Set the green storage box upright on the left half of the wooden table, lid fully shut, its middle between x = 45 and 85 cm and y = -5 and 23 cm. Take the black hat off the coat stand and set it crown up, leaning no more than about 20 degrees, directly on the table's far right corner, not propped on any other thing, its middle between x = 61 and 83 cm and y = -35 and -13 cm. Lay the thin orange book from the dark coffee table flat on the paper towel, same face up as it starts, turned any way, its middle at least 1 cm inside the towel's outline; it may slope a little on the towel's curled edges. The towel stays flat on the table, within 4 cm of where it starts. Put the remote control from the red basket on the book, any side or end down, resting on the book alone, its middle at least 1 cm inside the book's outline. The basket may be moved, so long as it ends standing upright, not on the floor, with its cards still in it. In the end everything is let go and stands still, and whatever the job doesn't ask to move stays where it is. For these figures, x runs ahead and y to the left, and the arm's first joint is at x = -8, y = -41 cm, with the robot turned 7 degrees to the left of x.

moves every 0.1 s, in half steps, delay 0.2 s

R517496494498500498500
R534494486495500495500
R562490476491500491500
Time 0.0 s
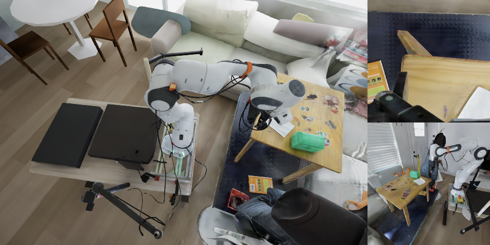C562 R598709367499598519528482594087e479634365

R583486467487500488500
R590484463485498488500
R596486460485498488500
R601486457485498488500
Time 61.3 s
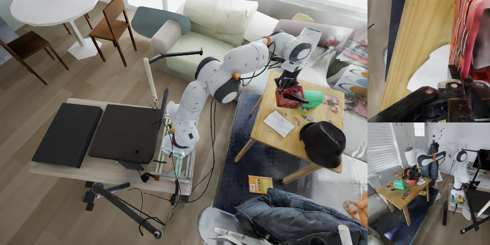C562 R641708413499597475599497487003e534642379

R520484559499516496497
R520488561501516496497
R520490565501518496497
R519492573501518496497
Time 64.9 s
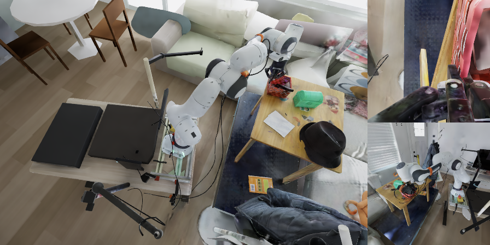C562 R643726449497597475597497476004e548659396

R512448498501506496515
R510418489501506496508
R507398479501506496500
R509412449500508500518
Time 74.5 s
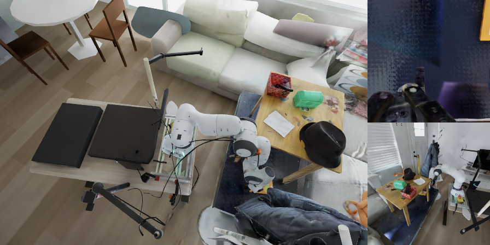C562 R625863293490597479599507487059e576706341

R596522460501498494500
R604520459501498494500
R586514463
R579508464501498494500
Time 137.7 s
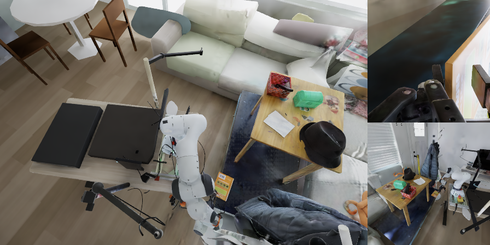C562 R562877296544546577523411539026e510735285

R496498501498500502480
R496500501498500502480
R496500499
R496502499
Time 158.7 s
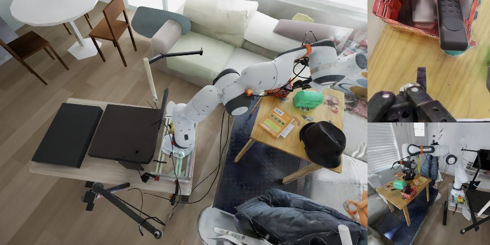C562 R665702417495592538600505502057e552653371

R511512524
R511514526
R509514523
R508510517
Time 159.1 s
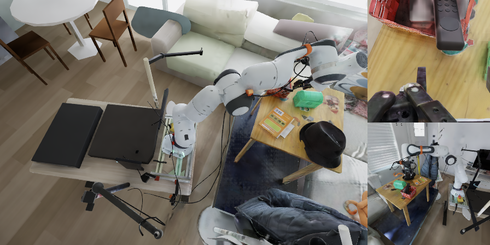C562 R666702417495593537600505501057e553654372

R505504509
hold
R498494498
R496494497
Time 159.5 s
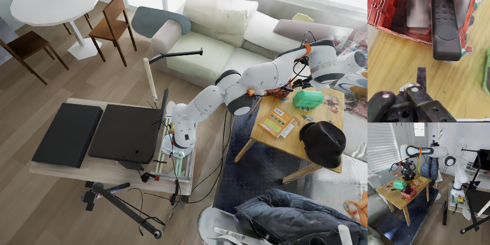C562 R667704420494593537600505503057e555656373

R496496499
R496498501
R496500501
R496500501
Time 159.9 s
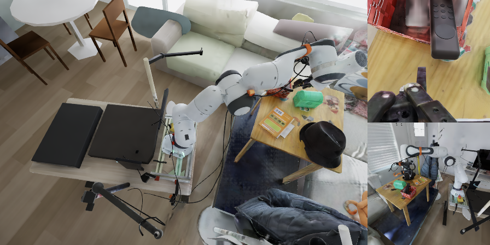C562 R667704420494593537600505502057e555656373

R496500501
R496500501
R496500501
R494512511497500504500
R495524520493500507500
R496538530491498509500
R503552537487498508500
R511542526487498504500
R514542518490500503500
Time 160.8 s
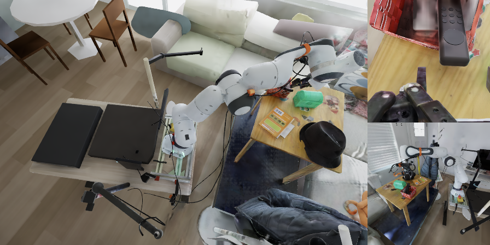C562 R665706423491593536600509503057e556657374

R515538510490500501500
R514528504492500499500
R514528504492500497500
R514526504495500495500
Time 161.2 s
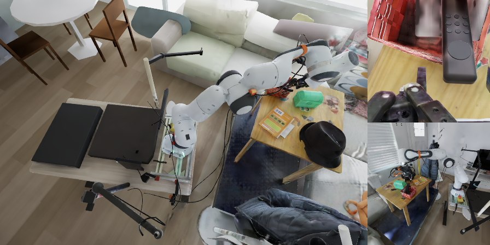C562 R664712427487593533599513503057e558660377

R514528504495500495500
R514526502495500495500
R512528502495500495500
R512528504495500493500
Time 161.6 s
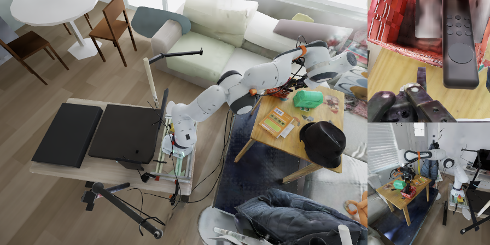C562 R664715427486593533599513503057e558661377

R510530503495500493500
R510530503495500493500
R508522501495500495500
R506516497495500495500
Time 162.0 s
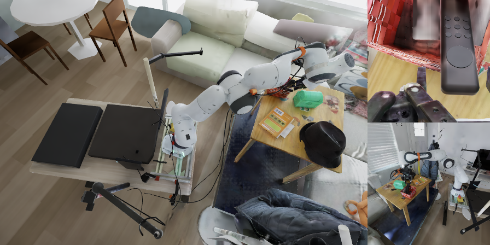C562 R665717428487594533599513502057e559661377

R507510495495500493460
R509508495495500493460
R507508495495500493460
R507508495495500495460
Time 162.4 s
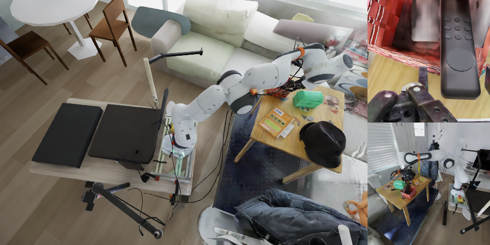C562 R665719429487594533599513502049e558661378

R503506496497498496466
R503506496496498497466
R501506496498500498466
R501504496
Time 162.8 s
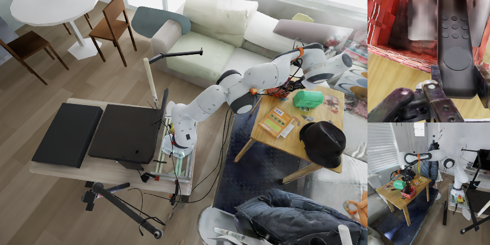C562 R666719429488594531599512502034e558660378

R501504496
R501504496
R500504498
R500504498
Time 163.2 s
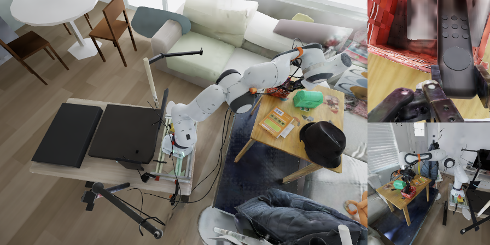C562 R666719429489594531599511502034e557660378

R500504498
R500504498
R500504498
R500504498
R500504498
R500504498
R500504498
R500504498
R500504498
R500504498
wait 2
R501488494
R501472490
R503448478508500501490
R502426466518502500490
R506406454534504501490
R504388454551506499490
R491390448557510495490
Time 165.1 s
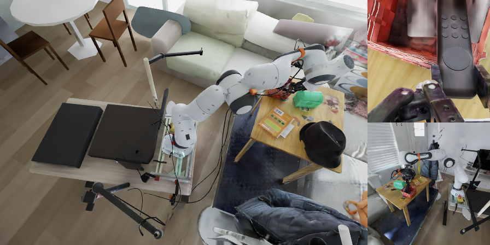C562 R667717424489594532599511501034e557659376

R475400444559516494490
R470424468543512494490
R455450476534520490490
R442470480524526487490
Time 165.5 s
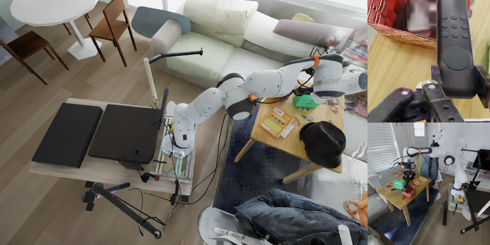C562 R668708411493585553599510497034e554654367

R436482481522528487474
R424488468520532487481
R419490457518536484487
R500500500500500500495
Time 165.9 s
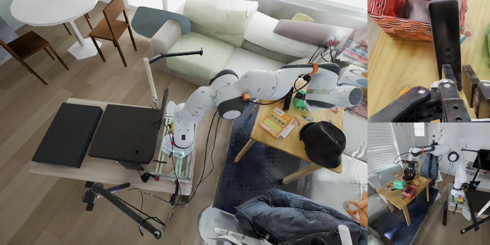C562 R663708405503580560599507487009e543646363

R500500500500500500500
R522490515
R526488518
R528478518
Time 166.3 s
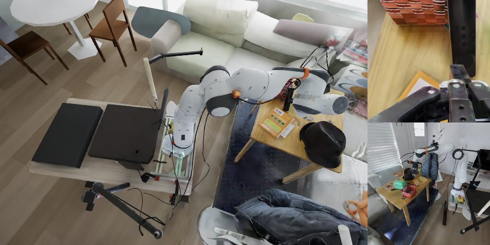C562 R657712399508579561598505479001e533640362

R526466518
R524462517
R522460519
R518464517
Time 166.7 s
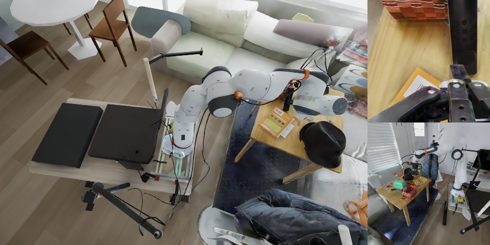C562 R658714399507580560598506480001e535641363

R515472512
R511482508
R508492503
R504498503
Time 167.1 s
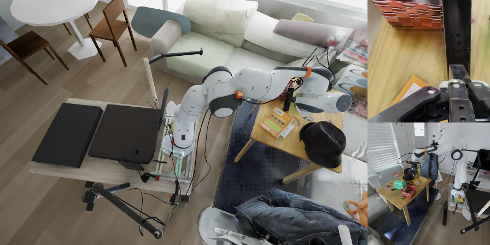C562 R660710401508579561598505482001e536641363

hold
hold
hold
R498496502
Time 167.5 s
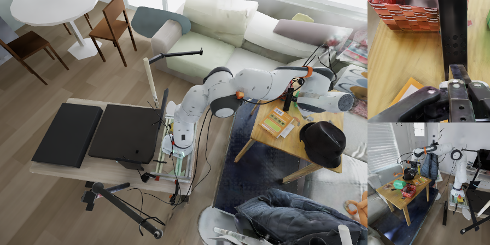C562 R661710401507579561598505481001e537642363

R498496502
R503502506504498497514
R509508511509496495511
R514514516511492493522
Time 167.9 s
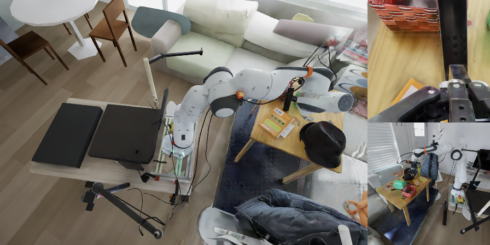C562 R661710402508579561598505481002e537642363

R520522519513488490512
R526526520514486488525
R530526518514486486515
R532524518514488486526
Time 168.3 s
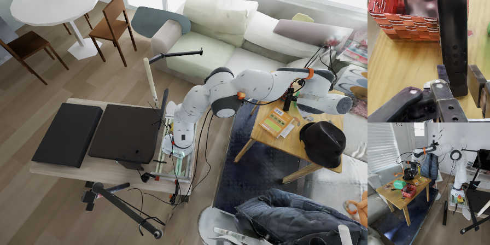C562 R662711404507575566598505483024e539643363

R532522516514488486517
R532524518512490485519
R530526520510490487513
R525530524506494489506
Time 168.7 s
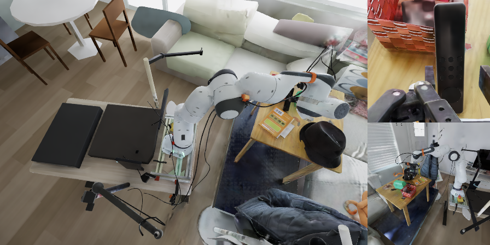C562 R665714408506570571599503489049e543645363

R523532527503496490500
R520534529501498490500
R516534528501498490500
R515526520499498492500
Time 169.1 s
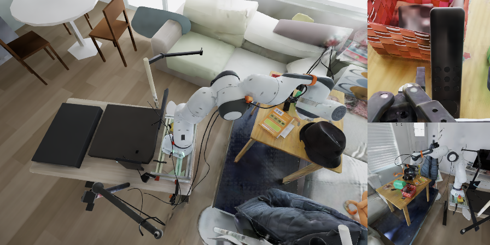C562 R666718412505567574600501491059e546647363

R512524518499500492500
R512522516499500492500
R511518511499500492500
R509520509499500492500
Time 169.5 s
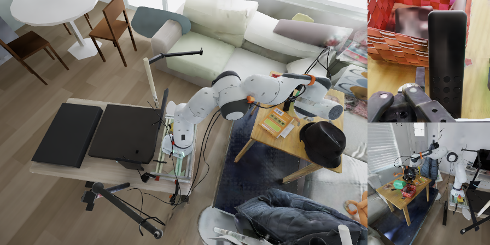C562 R667721416505567574600501492059e547649364

R509520509499500492500
R509518509499500492500
R507520509499500492500
R507522511499500492500
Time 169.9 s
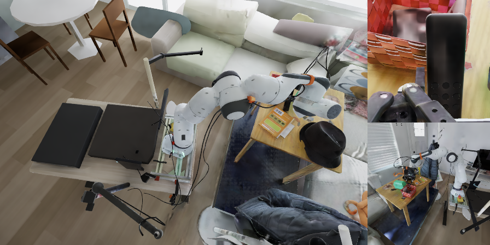C562 R668723418506566574600501492059e548649364

R507520509499498492500
R505518505497498494500
R506514501497500494500
R506510499497500492460
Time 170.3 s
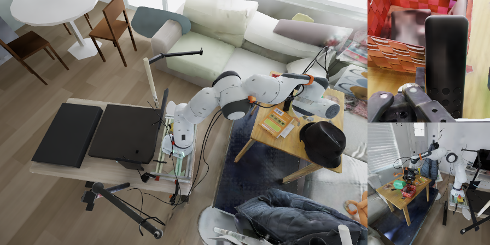C562 R668724420506566575600501492059e549650365

R506508497497500492460
R506508499497500494460
R502508498499500494460
R500508500499500496465
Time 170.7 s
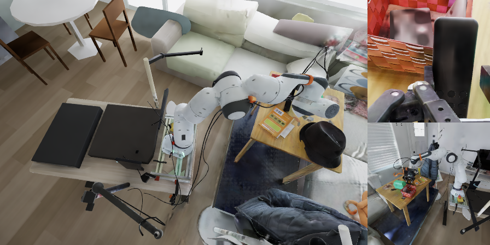C562 R669725420506566574600500492041e549650365

R496508499498500498465
R494506499500500500465
R494506497
R494506497
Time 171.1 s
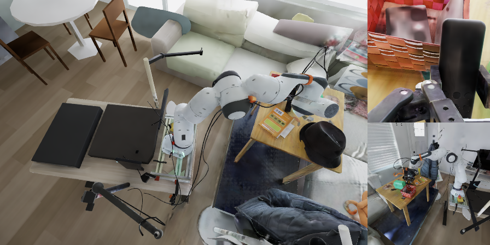C562 R670725420508567574600498492035e549650365

R494506497
R494506497
R497504496
R497504496
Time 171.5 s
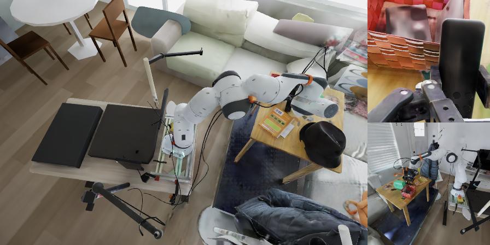C562 R669725420508566574600497492035e549650365

R497504496
R497504496
R497504496
R499502496
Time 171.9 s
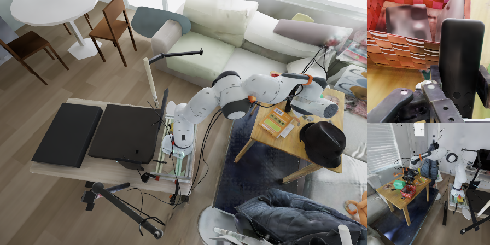C562 R669725420508566574600497492035e549650365

R501498496
R501498496
R501498496
R501496496
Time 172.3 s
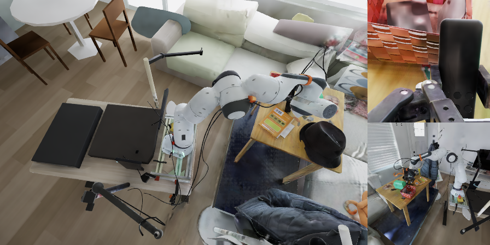C562 R669726420507567574600498492035e549650365

R503496496
R502496500
R502494502
R501494504
R501494504
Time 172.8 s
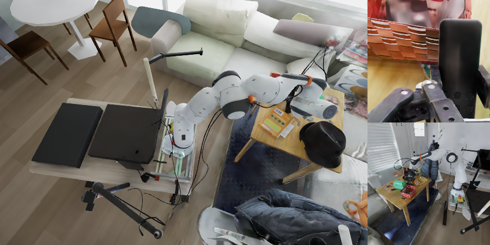C562 R669727419508567574600498492035e548649365

R500478500
R501464496
R497444490
R494430485498502502490
R485432474489510509490
R476440467482518514490
R467456461475526519490
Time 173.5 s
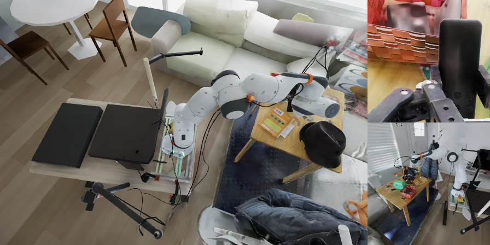C562 R669721418509567573600496491035e546648365

R457470460471532522490
R451482457467536524490
R451486457465538522490
R451492455465540522490
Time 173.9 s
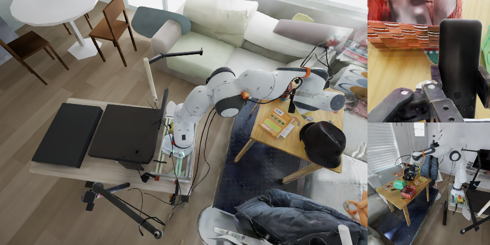C562 R665715411511577563598501481035e540644365

R450498451465542520490
R449508445465542520490
R447518441467542518490
R446524438467542518490
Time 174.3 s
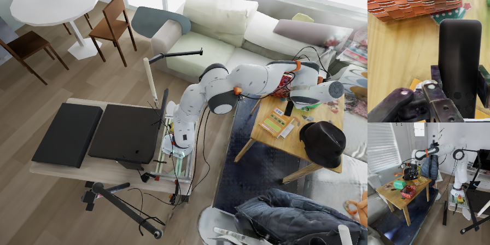C562 R658715403511588546593506464035e533640366

R446528436465542518490
R448528439466540516490
R451526443468540516490
R465516463479530509490
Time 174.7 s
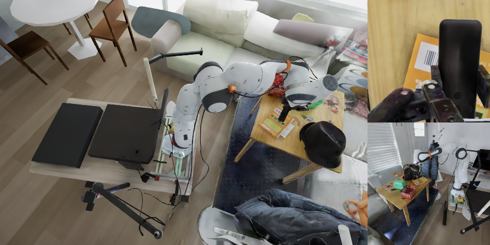C562 R651719393509596527584507447035e527637366

R475524476487522506490
R482528485491516505490
R487532488492514503490
R495532495494510501490
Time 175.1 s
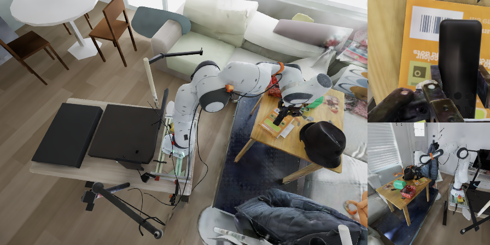C562 R645724386506599515577505436035e524636366

R502526502496508499490
R505522505498508498490
R509516505498508498490
R511514506498506498490
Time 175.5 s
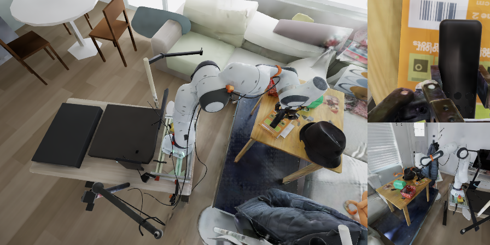C562 R643729384504599512575505434035e524636366

R511514506498506498490
R513516506498506498490
R513518506498506498490
R513514506498506498490
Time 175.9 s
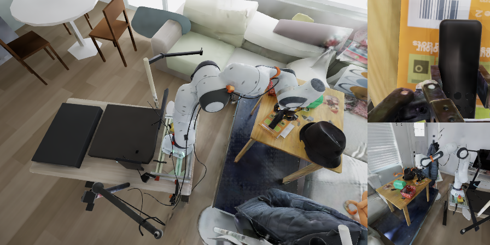C562 R643732384504599512575505434035e524636366

R515508506498506498490
R515502506
R515500508
R515498508
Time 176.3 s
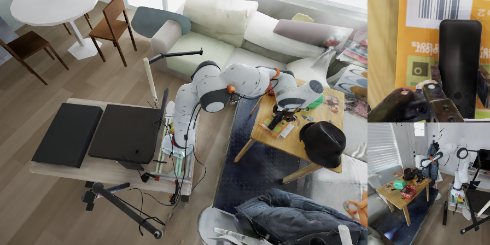C562 R643734384504599512575505434035e525637366

R515498506
R513500506
R510500503
R508498501
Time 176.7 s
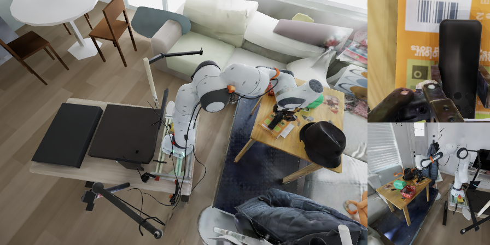C562 R643734385505599512574504433035e525637366

R506498499
R506496499
R504496501
hold
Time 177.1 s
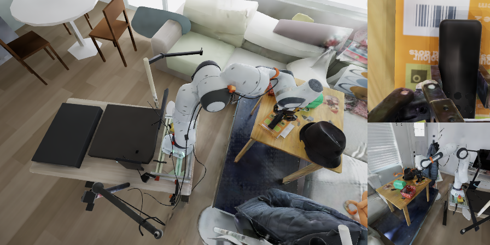C562 R644734385505599511573504432035e525637366

hold
hold
hold
hold
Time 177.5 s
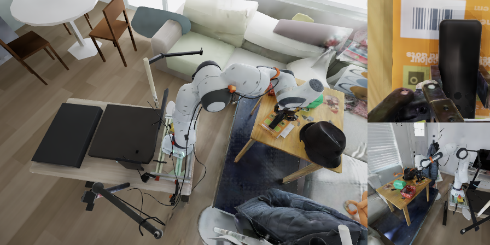C562 R645734385506599511573504432035e526637366

hold
hold
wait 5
R500502500
R500506500
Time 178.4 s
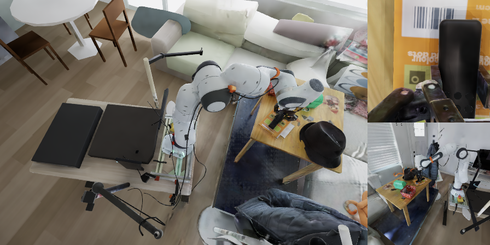C562 R644734385505599511573504432034e526637366

R500508500
R500512500
R500500498500500498522
R500490498500500498522
R499470496500500498522
R497452494500500498515
R493424491500500500505
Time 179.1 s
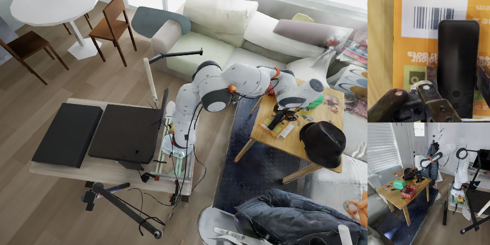C562 R645734385505599511573504432046e526637366

R489404489
R490384485
R490376485
R492392485
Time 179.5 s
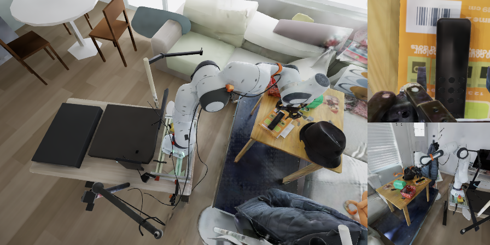C562 R644723385505599511573504432057e524636366

R494412487
R495450489
R497478492
R499496492
